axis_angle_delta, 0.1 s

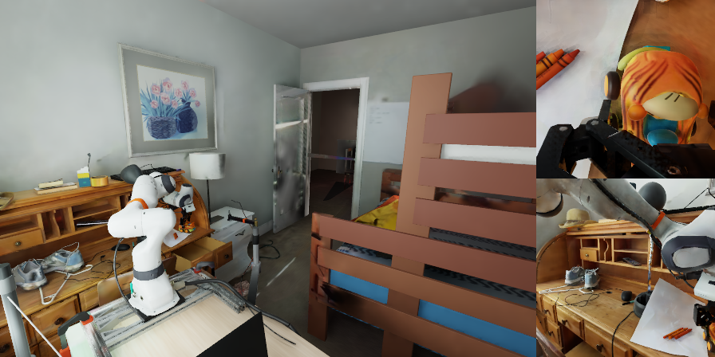R 639 -513 218, 28 -6 -96, 56 -80 22, 89. Camera -1081 362 971, 68 -70 -21, -72 -70 0

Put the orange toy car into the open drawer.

position: 0.7 -0.6 -0.7; rotation: -0.28 -0.96 0.00 1.4
